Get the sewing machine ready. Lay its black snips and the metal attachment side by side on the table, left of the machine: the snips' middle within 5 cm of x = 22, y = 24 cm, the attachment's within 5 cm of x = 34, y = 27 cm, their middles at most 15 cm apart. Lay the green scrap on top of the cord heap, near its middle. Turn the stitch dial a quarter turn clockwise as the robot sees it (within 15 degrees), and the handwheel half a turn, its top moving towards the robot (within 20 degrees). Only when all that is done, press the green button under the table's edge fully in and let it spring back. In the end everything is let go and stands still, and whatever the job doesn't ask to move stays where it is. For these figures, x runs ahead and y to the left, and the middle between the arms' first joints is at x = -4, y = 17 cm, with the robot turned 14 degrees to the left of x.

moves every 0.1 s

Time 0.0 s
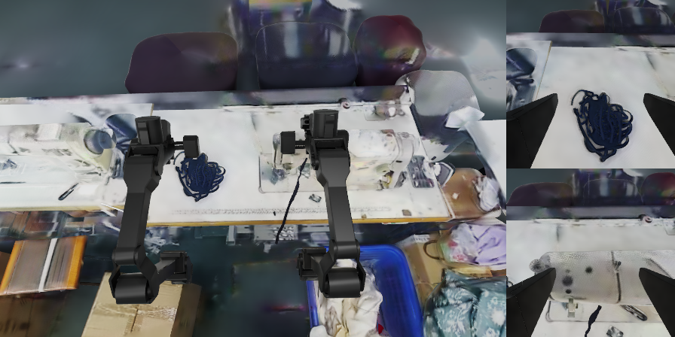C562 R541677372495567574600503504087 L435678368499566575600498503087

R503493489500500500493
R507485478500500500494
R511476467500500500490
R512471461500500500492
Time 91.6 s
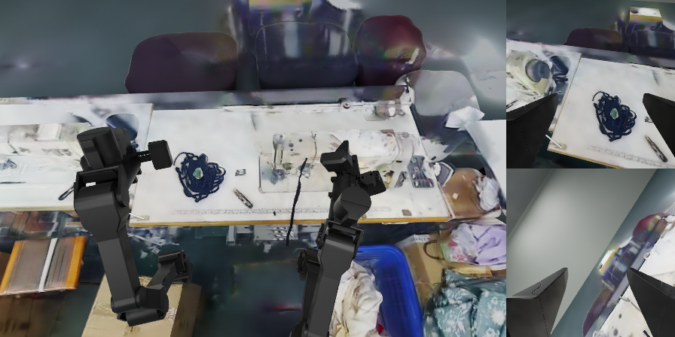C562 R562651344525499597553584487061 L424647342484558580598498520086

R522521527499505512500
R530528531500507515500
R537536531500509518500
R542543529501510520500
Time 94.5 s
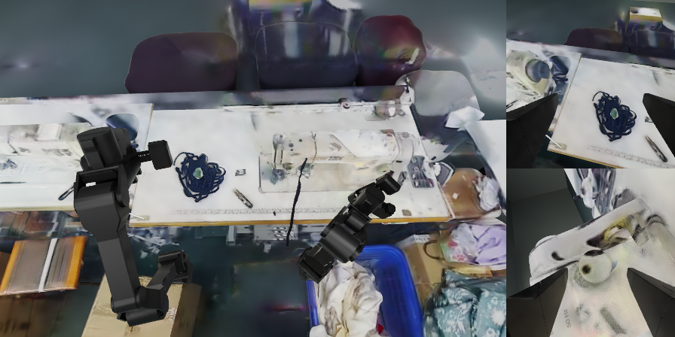C562 R609721354564523574466594500061 L424647342484558580598498520086

R503502506500501493500
R503500506500500493500
R503500506501500494500
R503500505501500495500
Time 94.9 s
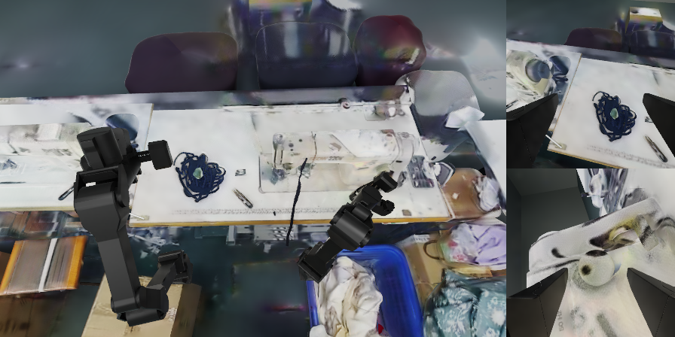C562 R611721357565517574475597500061 L424647342484558580598498520086

R503500505501500495500
R502500503500500497500
R502500502500501497500
R503501503500500497500
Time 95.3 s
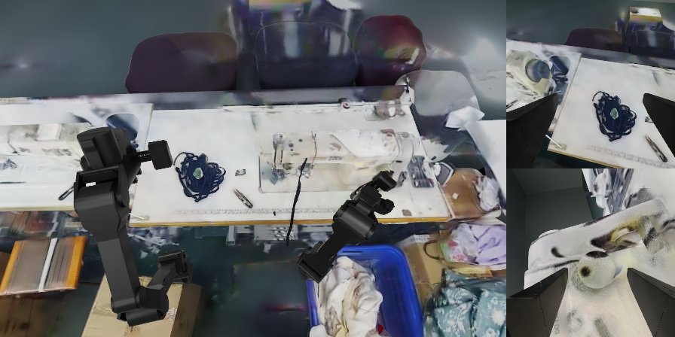C562 R612721358566513573480598501061 L424647342484558580598498520086

R503500504500500497500
R503499505500500496500
R502501505500500496500
R502500503
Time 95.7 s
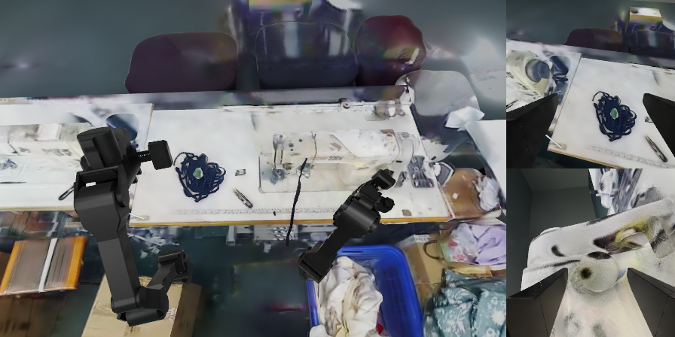C562 R613721359567510574485599501061 L424647342484558580598498520086

R502500502
R503499503501500498500
R502500504500500497500
R503500504500500496500
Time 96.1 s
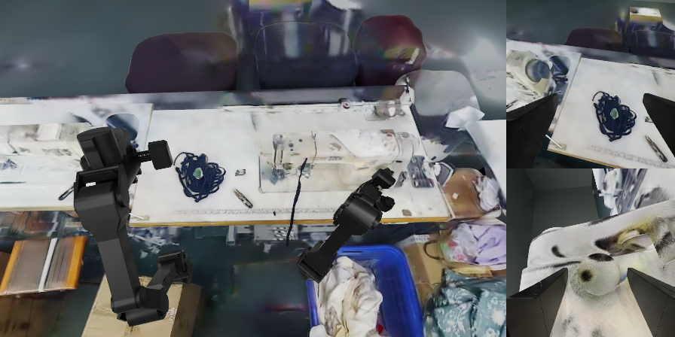C562 R613721360567508574487599501061 L424647342484558580598498520086

R502500503
R501500502500500499494
R500500501500500500494
R500499500500500500488
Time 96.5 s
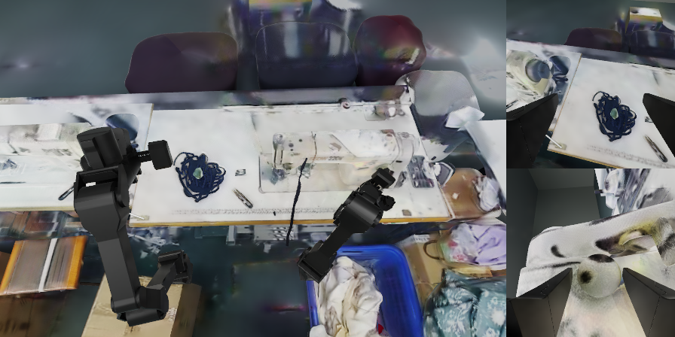C562 R614721361567507574489599501051 L424647342484558580598498520086

R500500500500500500488
R500500500500500500488
R500500500500500500494
R500500500500500500494
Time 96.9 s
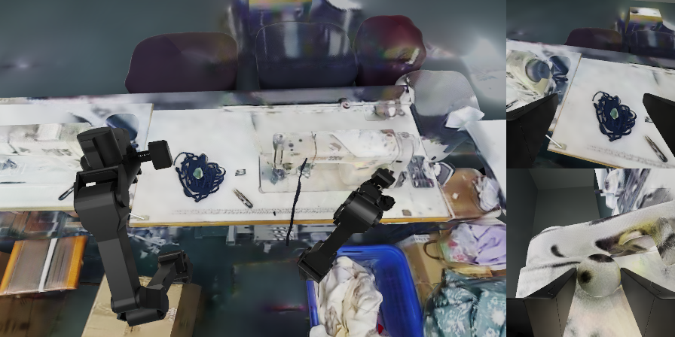C562 R614721361567507574489599501043 L424647342484558580598498520086

R500500500501500500494
R500500500500500500505
hold
hold
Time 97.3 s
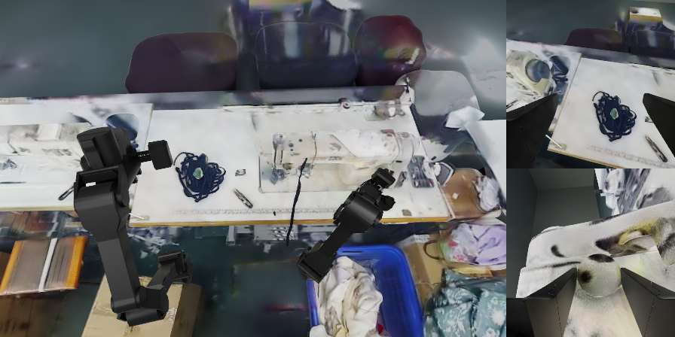C562 R614721361567507574489599501043 L424647342484558580598498520086

hold
hold
R500500500500500507500
R501500501500500514500
R500501501500499517500
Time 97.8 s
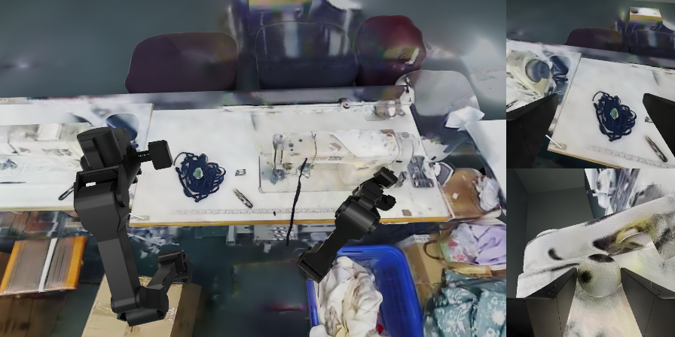C562 R614722361566515573478598500043 L424647342484558580598498520086

R500501500500499517500
R501501500499500518500
R500501501499500518500
R500501501499500518500
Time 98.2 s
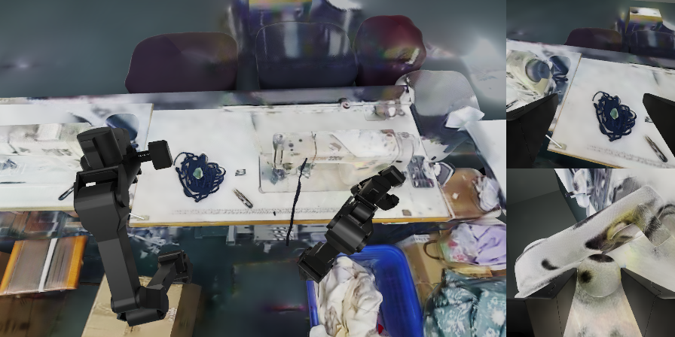C562 R613722361561531573455589500043 L424647342484558580598498520086

R500501500500499517500
R500502500500499518500
R499502501499499518500
R500501500498501518500
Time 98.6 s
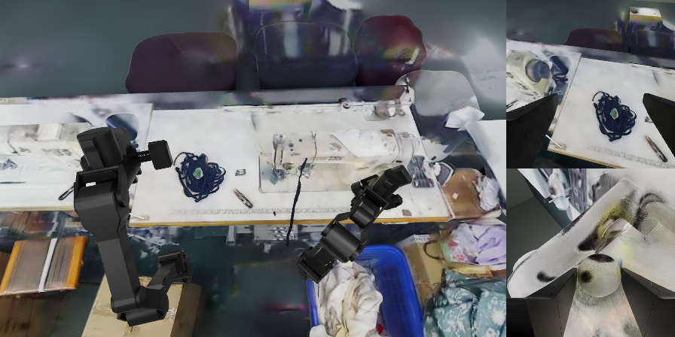C562 R613722361552545573435576500043 L424647342484558580598498520086

R499502500498501518500
R499502500497502517500
R500502500496502517500
R499502500495502518500
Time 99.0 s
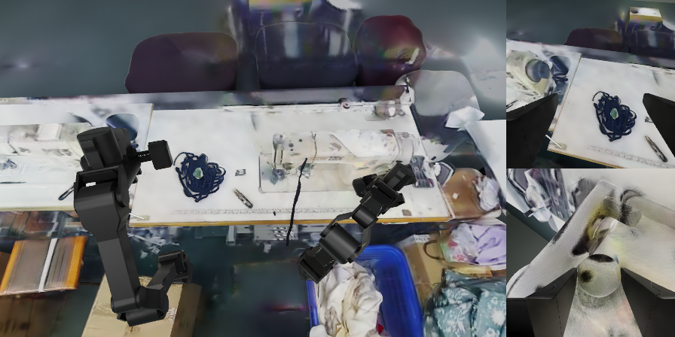C562 R612722361542559569419558499043 L424647342484558580598498520086

R499502500495502519500
R499502500494502518500
R499503499494503517500
R499502500493503517500
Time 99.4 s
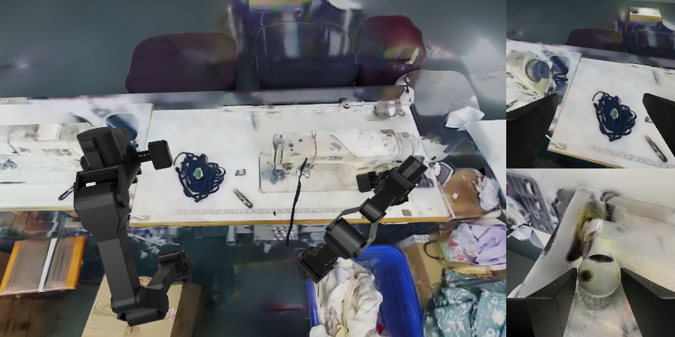C562 R612722361528573563407537499043 L424647342484558580598498520086

R499503500492502518500
R499503499492501518500
R499502499492501518500
R498503499491501518500
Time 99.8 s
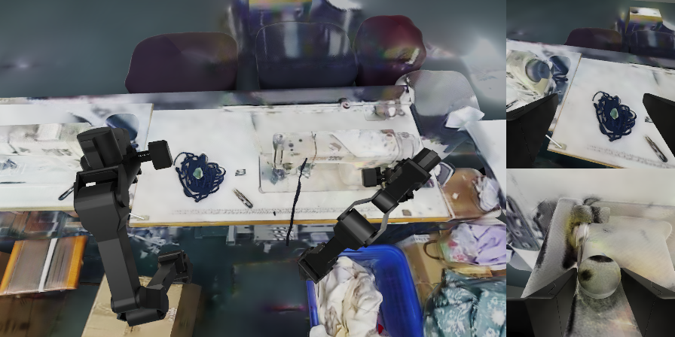C562 R611722360513583555401516499043 L424647342484558580598498520086

R498503499490501518500
R498503499490500517500
R498502499490499517500
R498502499494499511500
